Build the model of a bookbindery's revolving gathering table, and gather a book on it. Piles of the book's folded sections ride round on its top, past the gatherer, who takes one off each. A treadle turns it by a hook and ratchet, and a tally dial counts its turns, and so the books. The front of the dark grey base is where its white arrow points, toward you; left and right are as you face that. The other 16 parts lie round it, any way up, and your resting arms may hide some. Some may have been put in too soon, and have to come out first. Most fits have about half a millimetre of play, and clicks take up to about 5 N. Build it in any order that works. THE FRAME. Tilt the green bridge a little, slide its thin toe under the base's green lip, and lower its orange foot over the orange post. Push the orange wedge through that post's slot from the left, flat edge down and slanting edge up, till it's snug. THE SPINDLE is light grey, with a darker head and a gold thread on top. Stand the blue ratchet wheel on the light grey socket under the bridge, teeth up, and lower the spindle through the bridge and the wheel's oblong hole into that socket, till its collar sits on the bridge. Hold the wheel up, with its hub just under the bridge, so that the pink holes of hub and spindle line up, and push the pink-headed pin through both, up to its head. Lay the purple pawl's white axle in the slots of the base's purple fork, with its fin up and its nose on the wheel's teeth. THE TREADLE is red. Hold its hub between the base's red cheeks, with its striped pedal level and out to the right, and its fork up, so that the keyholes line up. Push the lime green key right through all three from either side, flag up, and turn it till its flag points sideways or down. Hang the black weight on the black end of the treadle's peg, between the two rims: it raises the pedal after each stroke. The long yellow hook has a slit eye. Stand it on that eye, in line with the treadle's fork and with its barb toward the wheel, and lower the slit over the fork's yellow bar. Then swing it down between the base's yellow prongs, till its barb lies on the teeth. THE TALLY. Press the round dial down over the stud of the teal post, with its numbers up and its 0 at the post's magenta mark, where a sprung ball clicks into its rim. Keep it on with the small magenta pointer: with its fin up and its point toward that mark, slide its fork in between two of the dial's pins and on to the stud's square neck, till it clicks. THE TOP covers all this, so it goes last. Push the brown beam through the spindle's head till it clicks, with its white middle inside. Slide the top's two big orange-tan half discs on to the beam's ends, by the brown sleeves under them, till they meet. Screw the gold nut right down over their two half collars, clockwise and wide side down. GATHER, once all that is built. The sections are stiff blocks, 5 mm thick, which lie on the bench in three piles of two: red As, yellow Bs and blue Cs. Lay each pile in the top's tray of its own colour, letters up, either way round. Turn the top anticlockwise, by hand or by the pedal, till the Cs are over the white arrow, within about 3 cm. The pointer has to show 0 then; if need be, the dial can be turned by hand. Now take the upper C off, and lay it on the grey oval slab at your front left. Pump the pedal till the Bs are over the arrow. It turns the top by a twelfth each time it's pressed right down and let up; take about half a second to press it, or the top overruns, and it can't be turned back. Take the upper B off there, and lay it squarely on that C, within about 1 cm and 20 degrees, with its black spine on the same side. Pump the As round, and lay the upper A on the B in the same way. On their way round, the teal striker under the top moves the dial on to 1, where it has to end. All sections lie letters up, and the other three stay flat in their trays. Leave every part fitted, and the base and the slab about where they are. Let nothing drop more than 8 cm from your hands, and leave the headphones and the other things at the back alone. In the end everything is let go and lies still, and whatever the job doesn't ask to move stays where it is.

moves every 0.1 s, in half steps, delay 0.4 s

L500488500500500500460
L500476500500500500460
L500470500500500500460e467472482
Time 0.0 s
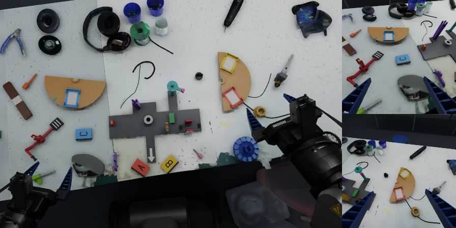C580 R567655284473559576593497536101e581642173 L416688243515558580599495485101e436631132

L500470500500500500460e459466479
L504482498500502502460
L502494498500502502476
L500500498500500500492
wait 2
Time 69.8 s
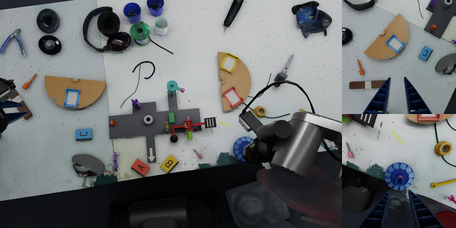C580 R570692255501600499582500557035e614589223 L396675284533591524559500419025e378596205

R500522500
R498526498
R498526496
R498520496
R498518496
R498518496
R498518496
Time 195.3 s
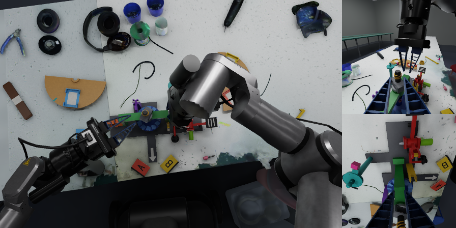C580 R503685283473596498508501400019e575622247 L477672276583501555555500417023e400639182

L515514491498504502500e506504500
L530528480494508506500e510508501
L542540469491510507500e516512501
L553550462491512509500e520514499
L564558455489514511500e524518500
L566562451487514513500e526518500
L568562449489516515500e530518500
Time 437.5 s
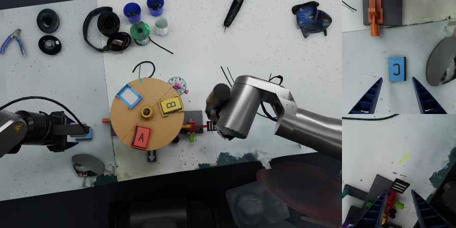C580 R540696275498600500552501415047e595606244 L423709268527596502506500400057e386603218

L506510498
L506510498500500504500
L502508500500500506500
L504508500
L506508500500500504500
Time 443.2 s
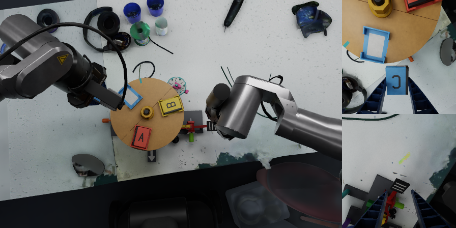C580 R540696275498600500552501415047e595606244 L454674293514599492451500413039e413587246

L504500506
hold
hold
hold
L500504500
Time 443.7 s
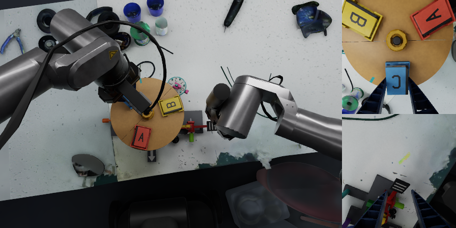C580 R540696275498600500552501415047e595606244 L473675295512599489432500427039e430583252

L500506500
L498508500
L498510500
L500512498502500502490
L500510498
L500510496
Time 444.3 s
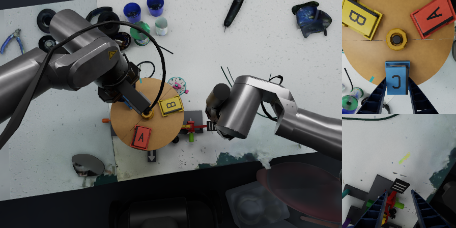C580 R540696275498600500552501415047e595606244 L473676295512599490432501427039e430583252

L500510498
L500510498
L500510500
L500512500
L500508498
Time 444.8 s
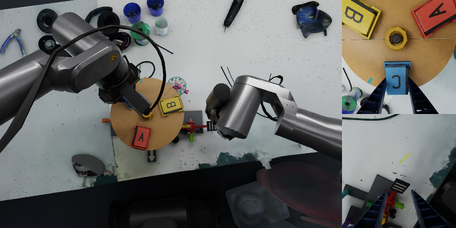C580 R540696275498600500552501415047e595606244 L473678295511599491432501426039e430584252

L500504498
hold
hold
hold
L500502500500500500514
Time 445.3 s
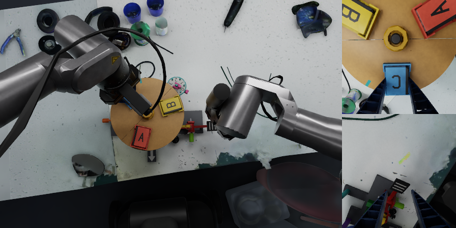C580 R540696275498600500552501415047e595606244 L473679295511599491432501427039e431585252

L500502500500500500508
hold
hold
hold
hold
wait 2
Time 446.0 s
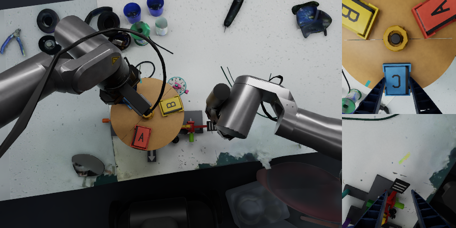C580 R540696275498600500552501415047e595606244 L473680295511599491432501427047e431585252

hold
L500488500
L498476502
L498470504
L498468502
L500468502
L500468502
L500480500
L500492500
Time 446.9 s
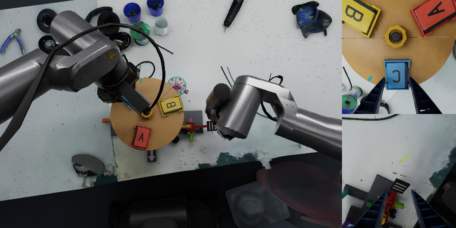C580 R540696275498600500552501415047e595606244 L472676295511599491432501427047e430583252

hold
hold
hold
hold
hold
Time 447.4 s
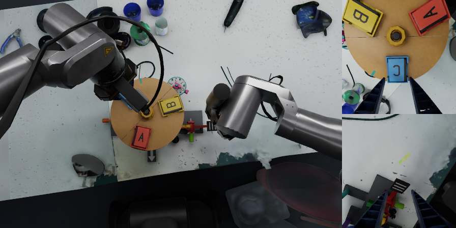C580 R540696275498600500552501415047e595606244 L472671296511599491432501427047e429581252

hold
hold
R500500500500500500460
R500500500500500500460
R500500500500500500469
R500500500500500500489
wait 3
R500512500
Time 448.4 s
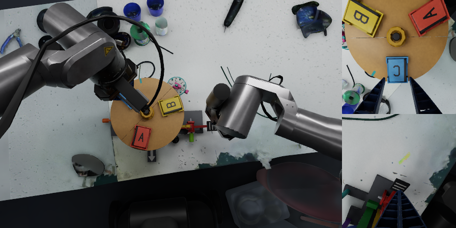C580 R540696275498600500552501415000e595606244 L472671295511599491432501427047e429581252

R500524500
R498526498
R500526498
R502528498
R504528496
R502528496
R502530496
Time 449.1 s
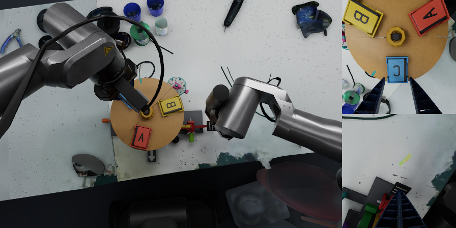C580 R540700275498600500552501415000e594608244 L472671295511599491432501427047e429581252

R500532496
R498522494
R496522496
R496526498
R496524496
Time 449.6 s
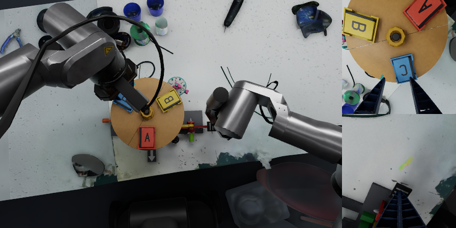C580 R542707275498600501552501415000e593611243 L472671295511599491432501427047e429581252

R496518496
R494516496
R498500496
R500482496
R500472496
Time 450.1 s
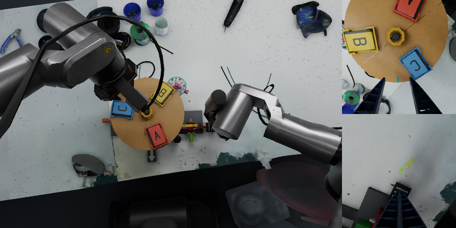C580 R541712275498600500552501415000e592613243 L472671295511599491432501427047e429581252

R502468502
R500472504
R498472504
R496470502
R494468504
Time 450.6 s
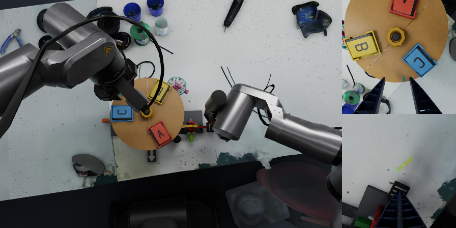C580 R541710274498600500552501415000e592612243 L472671295511599491432501427047e429581252

R494468504
R494470504
R500494502
R504516502
R506528500
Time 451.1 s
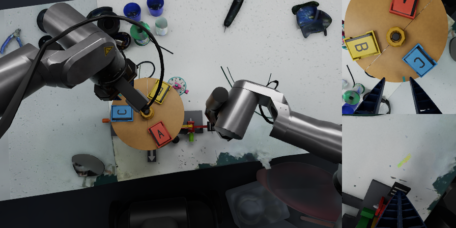C580 R541703274498600500552501415000e594609243 L472671295511599491432501427047e429581252

R502530496
R500530496
R500530496
R500520496
R498522496
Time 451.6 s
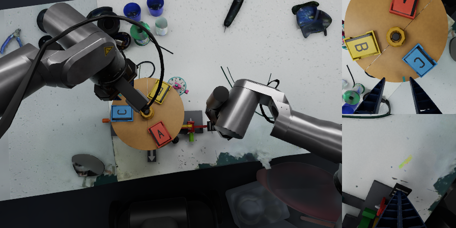C580 R541704275498600500552501415000e594609243 L472671295511599491432501427047e429581252

R496528498
R496524496
R496518496
R496516498
R498500496
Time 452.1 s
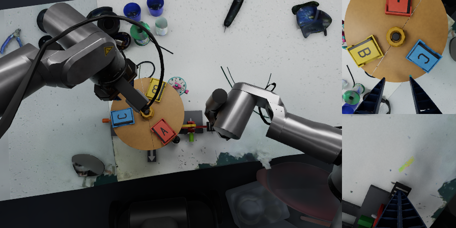C580 R541710275498600501552501415000e593612243 L472671295511599491432501427047e429581252

R500482496
R502472496
R502468502
R502472504
R498474504
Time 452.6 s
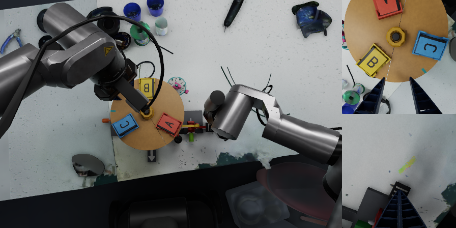C580 R541712275498600500552501415000e591614243 L472671295511599491432501427047e429581252

R496470502
R494468502
R494468504
R494470504
R500494504
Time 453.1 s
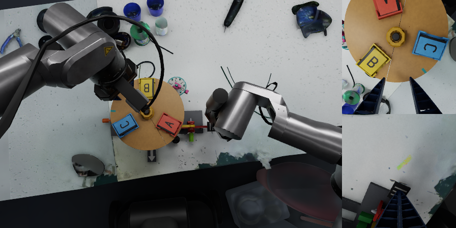C580 R541706274498600500552501415000e594610243 L472671295511599491432501427047e429581252

R504516502
R506526500
R502530496
R500530496
R500532496
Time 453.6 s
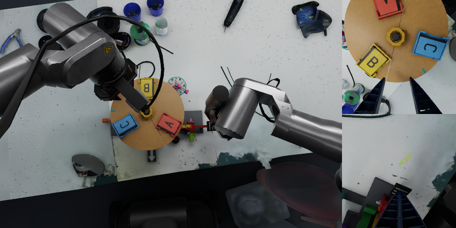C580 R541701275498600500552501415000e594608243 L472671295511599491432501427047e429581252

R500520498
R498522496
R496526498
R496524494
R496518496
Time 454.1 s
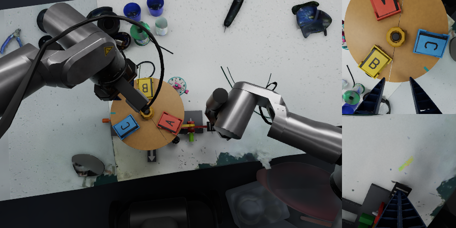C580 R541708275498600500552501415000e593611243 L472671295511599491432501427047e429581252

R496516498
R498500496
R500482496
R502472498
R502468502
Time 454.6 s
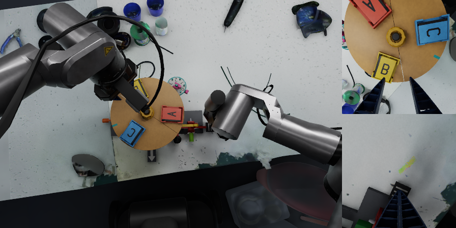C580 R541713275498600500552501415000e592614243 L472671295511599491432501427047e429581252

R502472502
R498474504
R496472504
R494468504
R494468502
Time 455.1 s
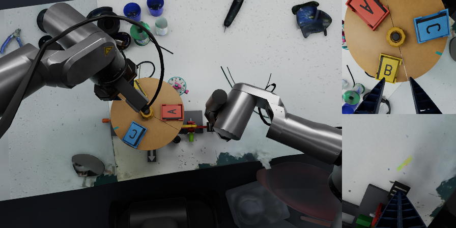C580 R541708274498600500552501415000e593612243 L472671295511599491432501427047e429581252

R494470502
R500492502
R504516504
R506526502
R502530496
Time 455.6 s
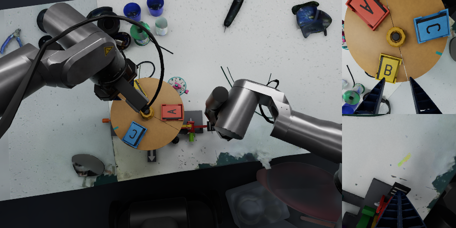C580 R540701274498600500552501415000e594609243 L472671295511599491432501427047e429581252

R500530496
R500532496
R500520496
R498520496
R496526498
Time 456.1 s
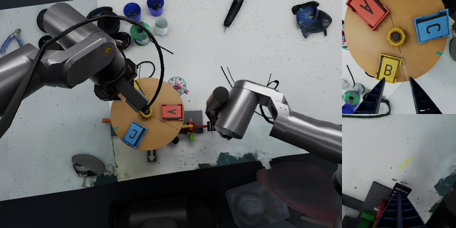C580 R541705275498600500552501415000e594610243 L472671295511599491432501427047e429581252

R496526496
R496520496
R496516498
R498498496
R500482496
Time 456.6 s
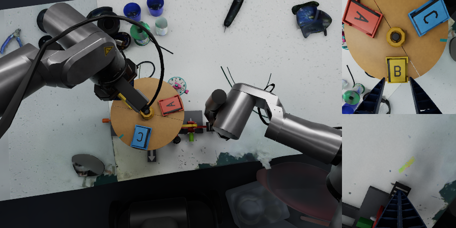C580 R541711275498600500552501415000e592613243 L472671295511599491432501427047e429581252

R502472498
R502468502
R502472502
R498474502
R496470504
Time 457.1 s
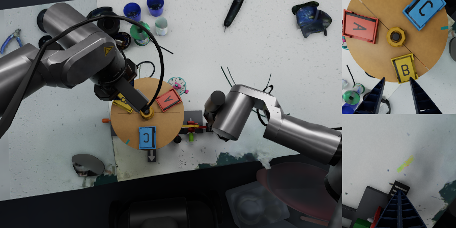C580 R541712274498600500552501415000e592614242 L472671295511599491432501427047e429581252

R494468504
R494468504
R494470502
R496482504
R498492504
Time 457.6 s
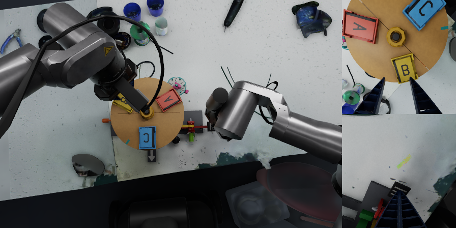C580 R541704274498600500552501415000e594610243 L472671295511599491432501427047e429581252

hold
hold
L507500492500506500500e502498500
L524496474500522500500e504490500
L544494449500544500500e508482501
